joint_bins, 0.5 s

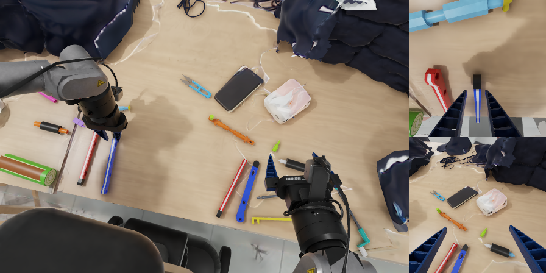R joints 17 -21 -32 -143 122 -72 69, 344 -299 213, 78 26 -57, 31 -95 -1, 101. L joints -78 52 -97 -80 -71 -67 -135, 302 205 32, -34 -5 -94, 14 -99 0, 30. Camera 189 -120 911, 21 6 -98, 26 -97 0

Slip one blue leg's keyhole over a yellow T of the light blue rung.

128 128 128 128 128 128 128 255 133 122 127 137 126 132 130 0
